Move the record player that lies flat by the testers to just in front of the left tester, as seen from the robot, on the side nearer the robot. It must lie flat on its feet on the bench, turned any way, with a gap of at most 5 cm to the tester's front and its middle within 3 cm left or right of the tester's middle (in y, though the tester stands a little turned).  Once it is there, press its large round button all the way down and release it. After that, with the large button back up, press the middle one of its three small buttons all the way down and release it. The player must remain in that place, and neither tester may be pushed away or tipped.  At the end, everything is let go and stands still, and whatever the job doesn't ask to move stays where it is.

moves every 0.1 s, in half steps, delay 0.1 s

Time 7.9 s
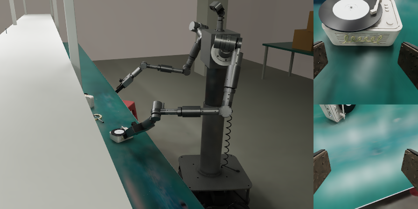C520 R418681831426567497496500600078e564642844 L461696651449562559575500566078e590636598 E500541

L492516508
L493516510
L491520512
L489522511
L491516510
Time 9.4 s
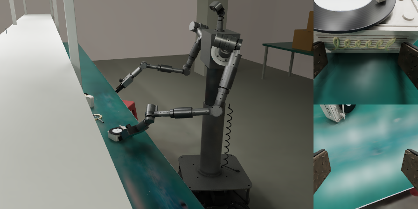C520 R418681831426567497496500600078e564642844 L451704663447563558574500568078e580638607 E500541

L481498521
L481498523
L479498523
L481498519
L483498519
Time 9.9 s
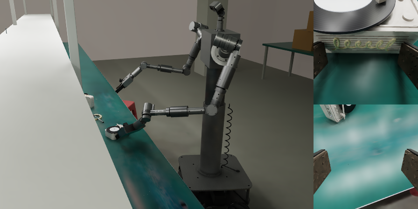C520 R418681831426567497496500600078e564642844 L446704668447562558574500568078e574638610 E500541

L483500521
L481498521
L479498521
L479498521
L481498523
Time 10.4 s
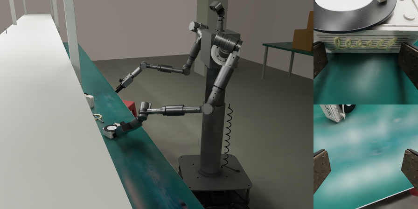C520 R418681831426567497496500600078e564642844 L442704672447563558574500568078e570638613 E500541

L483498521
L494486508500496502500
L504476494500492502500
L509476490498492502500
L509478490498492502500
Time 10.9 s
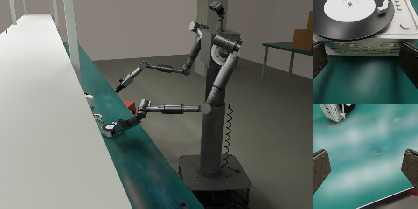C520 R418681831426567497496500600078e564642844 L439701675445562555571501570078e570638615 E500541

L506488494
L506486498498488504500
L504476496496478508500
L508484500498484506500
L508486498496484504500
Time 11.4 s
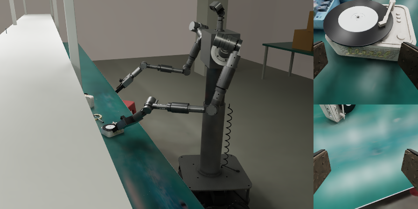C520 R418681832426567497496500600078e564642844 L441695674436561547562505578078e578641618 E500541

L506476496496478506500
L504482498496484506500
L501490510496480506500
L493490512494472506500
L493490520494472506500
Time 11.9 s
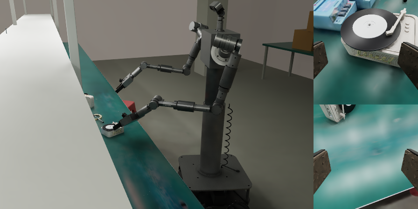C520 R418681831426567497496500600078e564642844 L441691674424559528543513589078e587645634 E500541

L493490522494472508500
Re500500500 L495494512496484504500e508498533
Re500500500 L502498508e496502474
L496492506494488504500
Re500500500 L498496504494488504500e503498522
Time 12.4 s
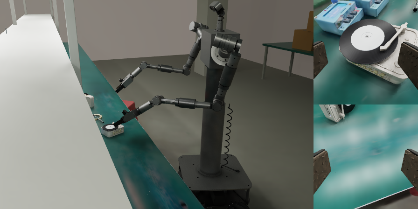C520 R418681832426567497496500600078e564642844 L439689676419557514528518594078e590645647 E500541

Re500500500 L502498508e495502480
Re500500500 Le492502469
L496496502496486502500
L496500506496488502500
L500506506e491500479
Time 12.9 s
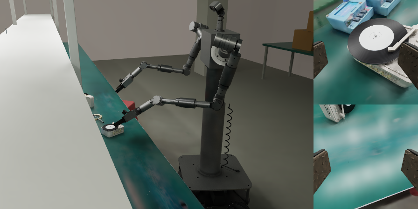C520 R418681832426567497496500600078e564642844 L439689678417556505520521596078e590645649 E500541

L500508500e488502457
L500508500
L500508498
L500506500
Le491500473
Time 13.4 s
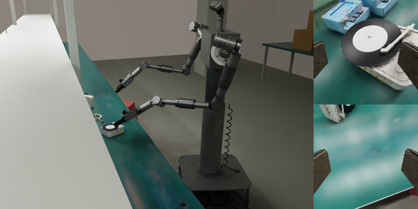C520 R418681832426567497496500600078e564642844 L438690679417555505520521596078e588645646 E500541

Le491500473
hold
hold
hold
hold
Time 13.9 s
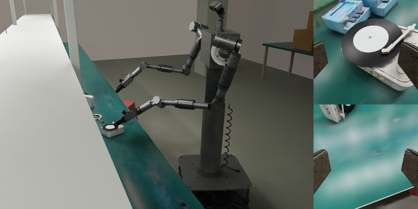C520 R418681832426567497496500600078e564642844 L438690678417555505520521596078e587645643 E500541

hold
L502502498500498500500
L504504496
L504506496
L504506496e493500474
L504506498e490500467
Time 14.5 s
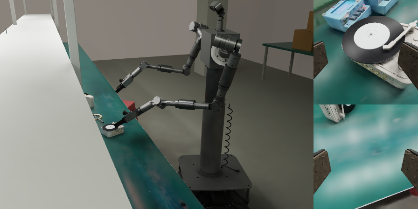C520 R418681832426567497496500600078e564642844 L439690678417555505519521596078e588645643 E500541

L502506498
L500508498
L500508500
L502506500
L502506500e491498477
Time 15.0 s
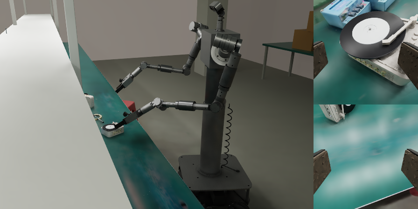C520 R418681832426567497496500600078e564642844 L439692678417555505519521596078e587645639 E500541

L500508500e487498475
L500508498
L502508500
L502506498
L502504498
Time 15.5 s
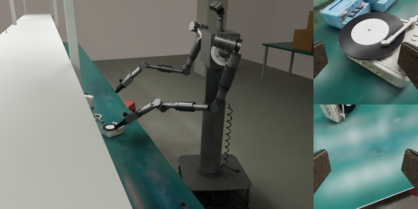C520 R418681831426567497496500600078e564642844 L439693678416554505519521596078e586644637 E500541

L502504498
L502504498
L502504498
L502504498
L502504498
hold
L502504498
L502504498
L502504498
L502504498
L502504498
L500492500
L498480500
L498482500
L494484508
L487484513
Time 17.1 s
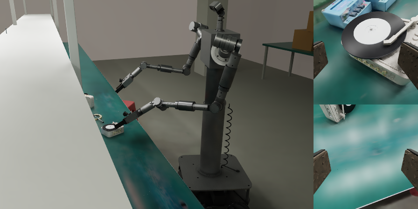C520 R418681831426567497496500600078e564642844 L439692677417556504519521596078e585644636 E500541

L489488509e480496491
L491494510e481496489
L489498511
L487498511
L489498511
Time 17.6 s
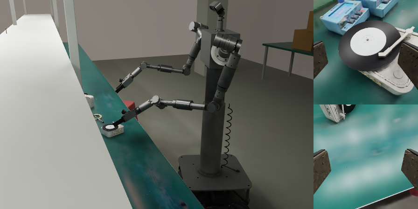C520 R418681832426567497496500600078e564642844 L436690680417555504519521596078e581644636 E500541

L491498510
L491498510
L492498508e482496493
L494496508e482496491
L494496508
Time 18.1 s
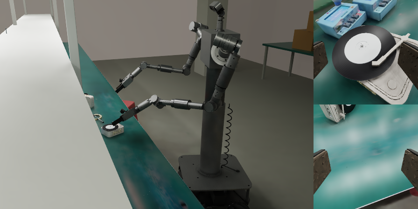C520 R418681832426567497496500600078e564642844 L434689683417555504519521596078e578643636 E500541

L494498506
L496502504
L496502504
L496502506
L494502506
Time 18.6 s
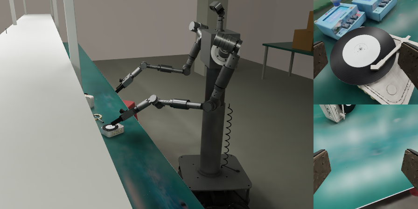C520 R418681832426567497496500600078e564642844 L433690683417556504519522596078e576643636 E500541

L496504504
L500506502
L500508500e493498490
L500508500e491496489
L500504500
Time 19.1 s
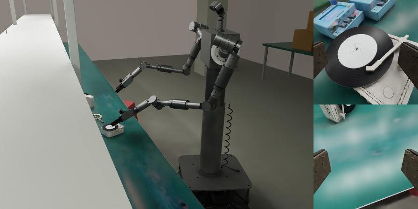C520 R418681832426567497496500600078e564642844 L433691684417555504519521596078e575643636 E500541

hold
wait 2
L498500504
L496502506
L496500506
L498502502
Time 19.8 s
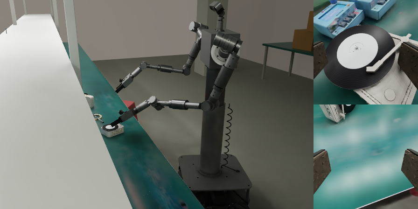C520 R418681832426567497496500600078e564642844 L432692685417555504519522596078e574642636 E500541

L500506500
L502508498
L502508498
L502508500
L502510500
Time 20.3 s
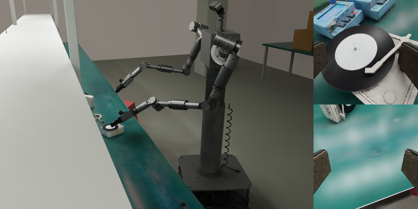C520 R418681831426567497496500600078e564642844 L431693685416555504519522596078e574642636 E500541

L502506500
hold
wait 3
L500490498
L500478498
L500472500
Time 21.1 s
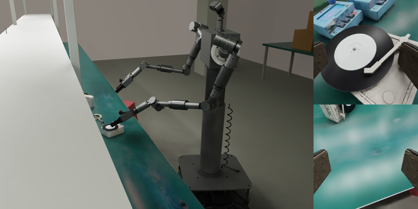C520 R418681831426567497496500600078e564642844 L432693685417555504519522596078e574642636 E500541

L500472502
L500470500
L502470498
L506472496
L508474494
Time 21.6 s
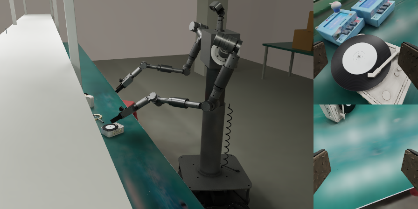C520 R418681831426567497496500600078e564642844 L432685685417555504519522596078e574642635 E500541

L508474494
L508474494
L508472494
L508472494
L506472496
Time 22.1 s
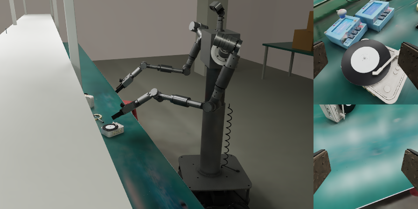C520 R418681831426567497496500600078e564642844 L435679684417555504519522596078e576643634 E500541

L504484498
L500496500
hold
hold
hold
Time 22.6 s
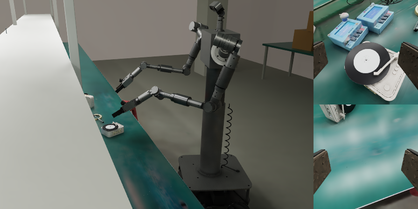C520 R418681832426567497496500600078e564642844 L436676683417555504519521596078e577643633 E500541

hold
hold
hold
hold
hold
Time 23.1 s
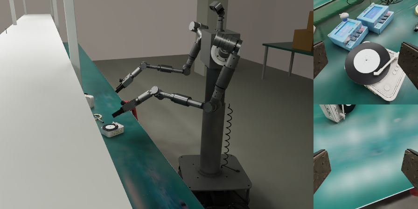C520 R418681832426567497496500600078e564642844 L436676683417555504519521596078e577643633 E500541

hold
hold
hold
hold
hold
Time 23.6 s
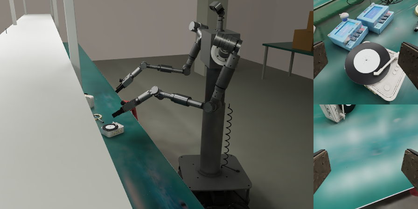C520 R418681832426567497496500600078e564642844 L436676683417555504519521596078e577643633 E500541

done
